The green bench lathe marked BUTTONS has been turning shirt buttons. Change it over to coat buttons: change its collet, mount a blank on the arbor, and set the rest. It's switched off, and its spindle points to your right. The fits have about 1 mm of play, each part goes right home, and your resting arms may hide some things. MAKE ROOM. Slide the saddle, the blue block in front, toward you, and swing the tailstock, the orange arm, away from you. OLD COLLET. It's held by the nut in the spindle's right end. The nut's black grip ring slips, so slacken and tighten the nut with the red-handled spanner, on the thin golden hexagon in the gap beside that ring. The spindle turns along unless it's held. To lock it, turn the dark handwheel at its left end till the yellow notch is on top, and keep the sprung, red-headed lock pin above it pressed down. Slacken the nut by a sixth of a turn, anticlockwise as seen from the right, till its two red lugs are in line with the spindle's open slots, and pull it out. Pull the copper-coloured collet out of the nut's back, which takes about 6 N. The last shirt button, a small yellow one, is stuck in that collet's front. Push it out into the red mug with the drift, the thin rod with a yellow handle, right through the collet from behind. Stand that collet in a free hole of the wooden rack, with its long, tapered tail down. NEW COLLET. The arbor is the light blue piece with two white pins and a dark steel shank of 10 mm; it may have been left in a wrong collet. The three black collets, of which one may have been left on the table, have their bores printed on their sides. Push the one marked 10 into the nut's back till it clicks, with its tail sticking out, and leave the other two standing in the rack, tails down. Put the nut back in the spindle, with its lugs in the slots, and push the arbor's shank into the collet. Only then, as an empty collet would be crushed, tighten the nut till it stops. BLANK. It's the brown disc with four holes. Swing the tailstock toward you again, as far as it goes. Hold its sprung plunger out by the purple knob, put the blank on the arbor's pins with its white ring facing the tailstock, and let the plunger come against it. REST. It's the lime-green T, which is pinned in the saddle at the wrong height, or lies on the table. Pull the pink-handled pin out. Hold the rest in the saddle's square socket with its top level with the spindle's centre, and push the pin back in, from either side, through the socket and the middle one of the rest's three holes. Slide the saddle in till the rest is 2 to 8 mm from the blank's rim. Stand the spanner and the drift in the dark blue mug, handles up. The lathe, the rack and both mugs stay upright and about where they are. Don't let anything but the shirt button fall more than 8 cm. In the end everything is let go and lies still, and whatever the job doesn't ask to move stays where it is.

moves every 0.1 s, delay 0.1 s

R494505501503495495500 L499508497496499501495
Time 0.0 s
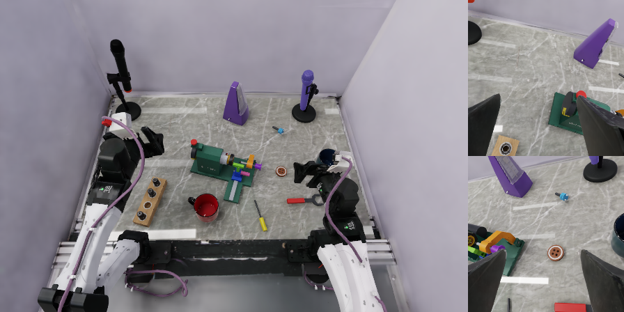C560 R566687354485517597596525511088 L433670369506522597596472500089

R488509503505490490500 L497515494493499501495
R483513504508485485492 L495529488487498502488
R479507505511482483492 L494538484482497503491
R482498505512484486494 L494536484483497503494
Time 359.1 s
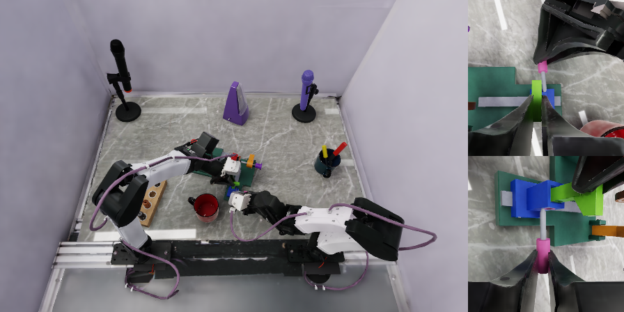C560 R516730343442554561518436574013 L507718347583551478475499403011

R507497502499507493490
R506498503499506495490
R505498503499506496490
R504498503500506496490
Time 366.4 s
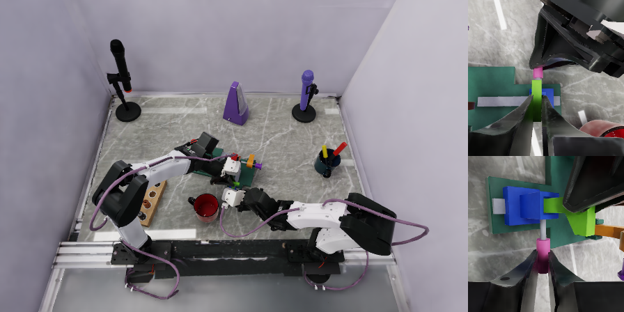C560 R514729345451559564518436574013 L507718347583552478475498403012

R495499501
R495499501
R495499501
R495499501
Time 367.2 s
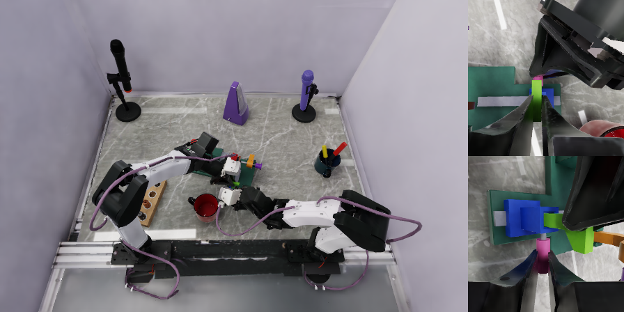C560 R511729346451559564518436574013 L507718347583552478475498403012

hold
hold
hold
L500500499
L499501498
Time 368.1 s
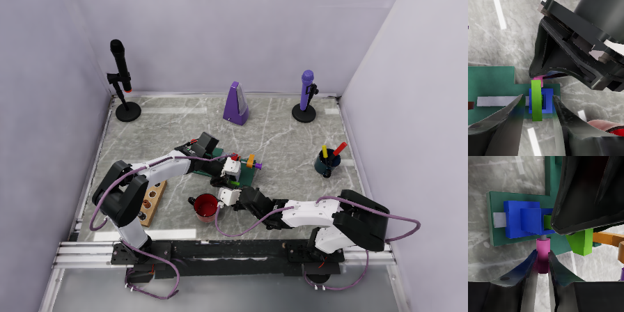C560 R511729346451559564518435574013 L507718347583552478475498403034

hold
hold
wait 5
R498500500 L492495503
R496500500 L485490505
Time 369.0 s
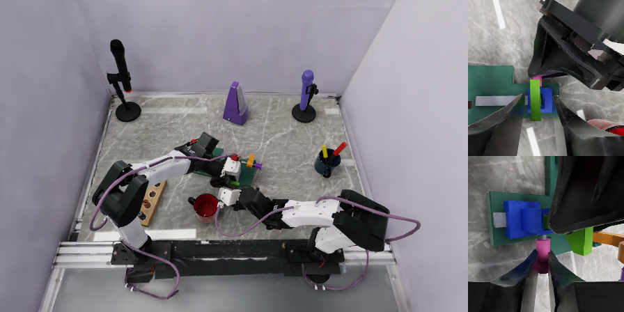C560 R511729346451559564518435574013 L507718346582552477475497403035

R495500501 L479485506
R495500501 L475479510
R494499501 L476468513
R494499501 L478460512501502497500
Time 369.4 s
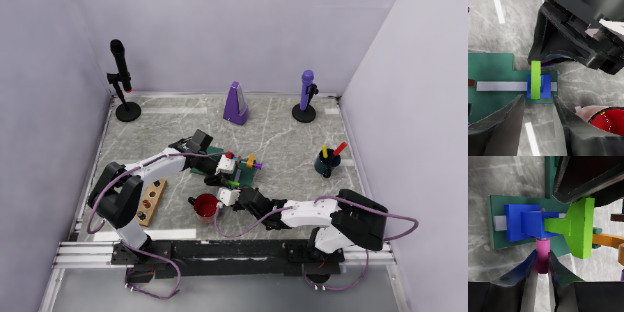C560 R510729346451558565519435573013 L500716348581554479477497403035

R495499501 L485464507500502497500
R496499501 L485463504499503497500
R496499501 L485465501498503497500
R497499501 L485464504498502497500
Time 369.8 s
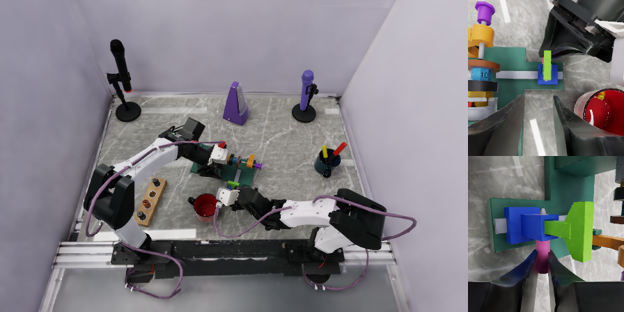C560 R510729346451558565519434573013 L495706353581555480477500403035

R497499501 L489473502498502497500
R498499500 L491479499497502498500
R498499500 L493482498496502498500
R498499500 L493481501497502497500
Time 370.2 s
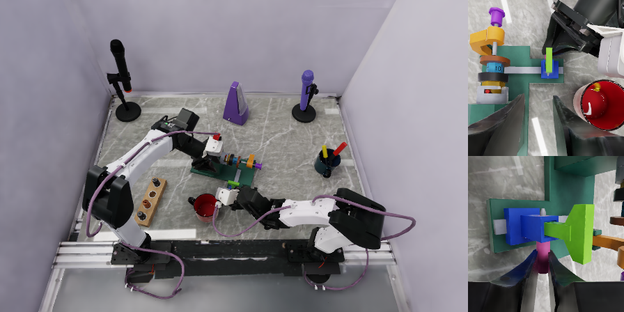C560 R509729346451559565519435573013 L492699354581555480476500403035

R498500500 L494482503497501497500
R498500500 L495487502496501497500
R498500500 L497490501496501497500
L497492502496501497500
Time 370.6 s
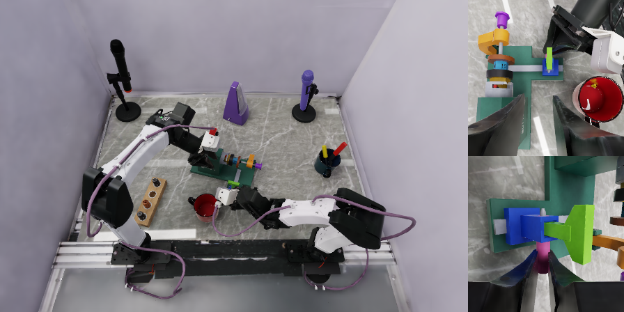C560 R509729346452559565519435573013 L489693355581555481476501403035

R498500500 L497492502496501497500
R498499500 L498491504496501497500
R498499500 L499494503496501497500
R498499500 L501496502496501497500
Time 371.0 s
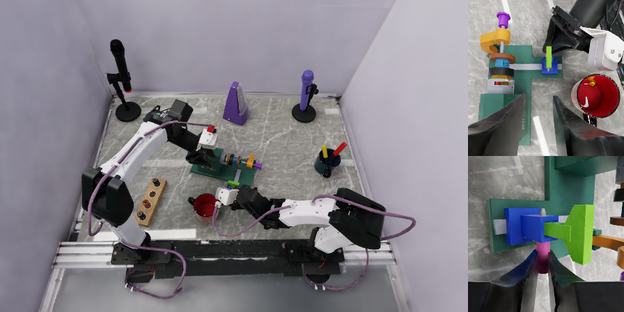C560 R509729346452559565519435573013 L488691356581555480476501403035

L501499501496501497500
L502499501497501497500
L502499502497501497500
L502498503497500497500
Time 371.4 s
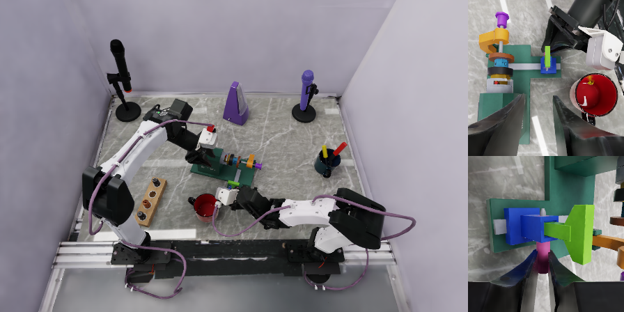C560 R509729346452559565519435573013 L488691355581555479475500403035

L502499503497500497500
L501499501
hold
hold
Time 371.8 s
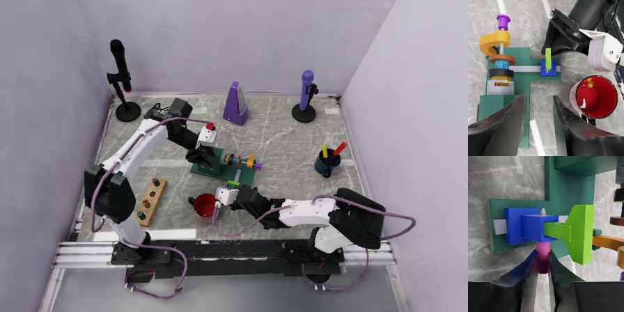C560 R509729346452559565519435573013 L488691356582552478475498403035

hold
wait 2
R500499507
R502499513
R503499518
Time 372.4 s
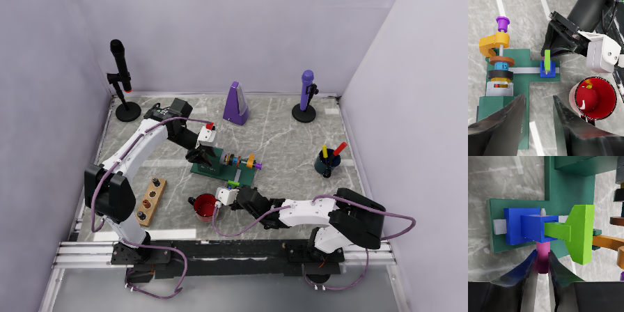C560 R509729347452559565519435574013 L488690356583552478475498403035

R503499521
R503499520
R502499519502497500490
R501499513502497500490
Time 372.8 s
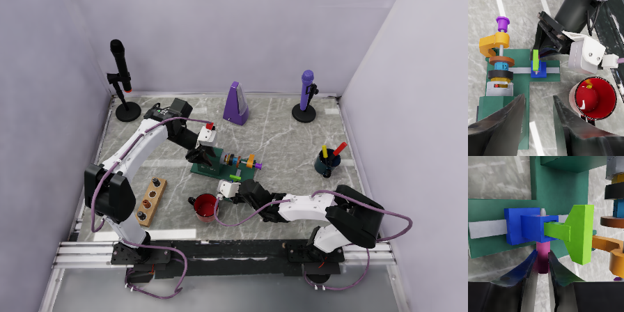C560 R511729353453560565520436574013 L488690356583552478475498403035

R500499511502497500490
R500499509502497500490
R501500510501497500490
R500500509501497500490
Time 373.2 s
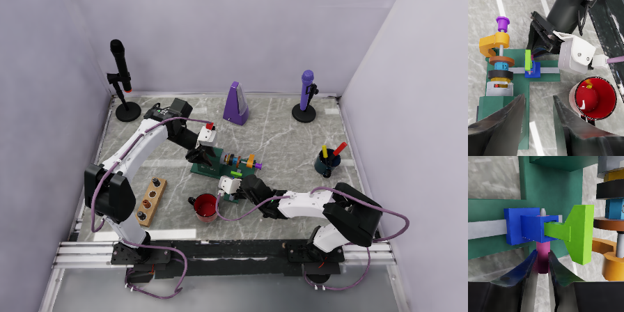C560 R512729356453559565520435573013 L488690356583552478475498403035

R499500507501497500490
R499500506501497500490
R499500505
R499500505
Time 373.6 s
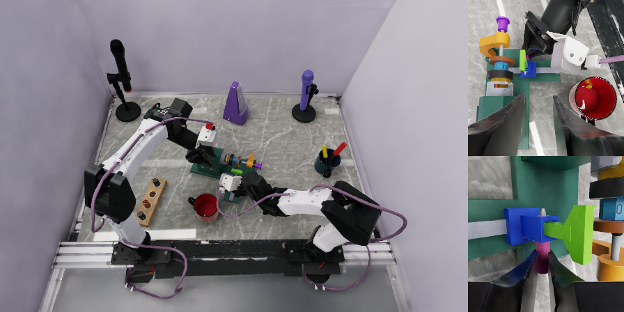C560 R512729359453559565520435573013 L488690356583552478475498403035

R498500504501497500490
R498500502501497500490
R498500501
hold
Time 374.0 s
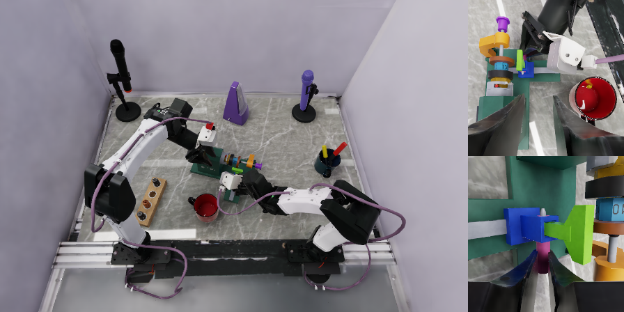C560 R513729360453559566520435573013 L488690356583552478475498403035

hold
R498500500
R498500499
R498500499
